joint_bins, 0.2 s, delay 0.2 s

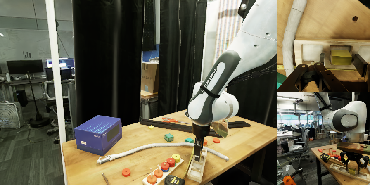R joints -8 5 -12 -152 3 157 -41, 400 -152 24, 0 0 -100, -30 95 -1, 52. Camera 134 470 486, 70 -67 -24, -70 -72 -3

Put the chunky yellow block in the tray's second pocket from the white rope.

128 123 127 129 125 122 130 255
